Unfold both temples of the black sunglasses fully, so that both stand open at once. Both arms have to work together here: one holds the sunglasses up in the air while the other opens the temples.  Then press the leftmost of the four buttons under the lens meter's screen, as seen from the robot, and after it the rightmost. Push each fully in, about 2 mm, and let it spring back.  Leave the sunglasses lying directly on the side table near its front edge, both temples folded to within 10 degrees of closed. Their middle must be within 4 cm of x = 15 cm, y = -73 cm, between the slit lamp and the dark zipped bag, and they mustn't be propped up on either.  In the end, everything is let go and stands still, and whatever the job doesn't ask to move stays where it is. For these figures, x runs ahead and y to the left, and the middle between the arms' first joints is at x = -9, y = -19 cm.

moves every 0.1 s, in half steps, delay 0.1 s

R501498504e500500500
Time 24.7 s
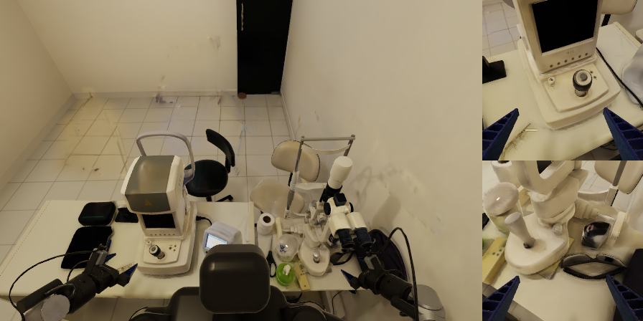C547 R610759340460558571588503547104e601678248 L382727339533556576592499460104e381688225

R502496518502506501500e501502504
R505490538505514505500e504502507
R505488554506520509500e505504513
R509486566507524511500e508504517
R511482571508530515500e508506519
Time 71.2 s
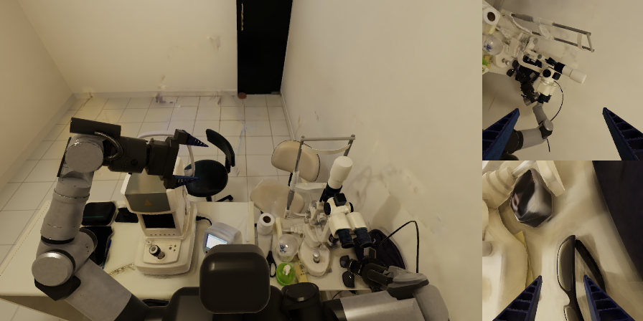C547 R616783347485579559587539469051e605667282 L467624368581549533531418547102e390637308

R501446496
R503426487
R499412480e481454426
R503412469e475456422
R499412469
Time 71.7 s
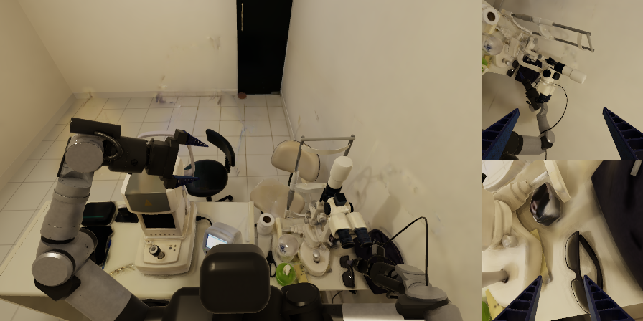C547 R617767342486580559587539469051e602657272 L467624368581549533531418547102e390637308

R498448482
R499486496
hold
hold
hold
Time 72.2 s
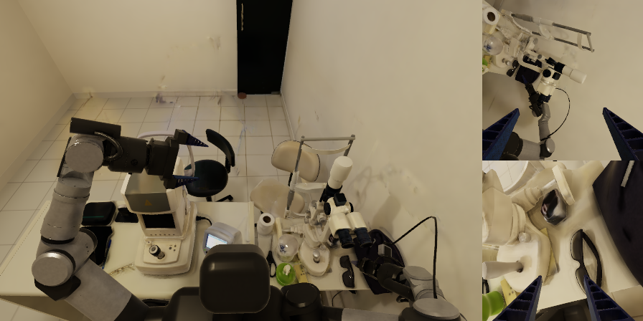C547 R617758339486579560587539469051e598652265 L467624368581549533531418547102e390637308

hold
hold
hold
hold
hold
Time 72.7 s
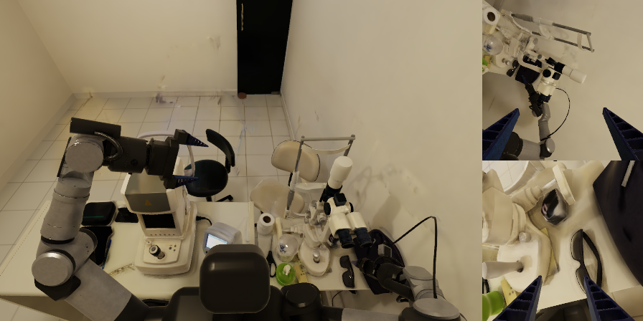C547 R617758339485579560587539469051e598652265 L467624368581549533531418547102e390637308

hold
hold
hold
hold
hold
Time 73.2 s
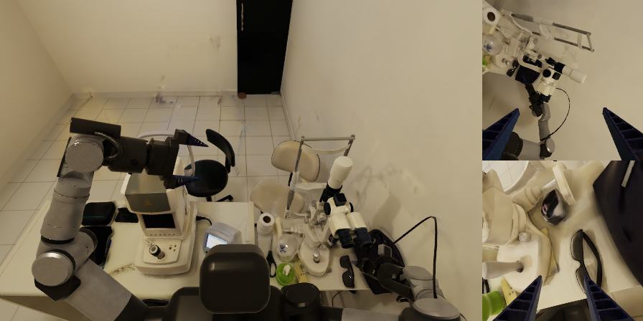C547 R617758339485579560587539469051e598652265 L467624368581549533531418547102e390637308

done
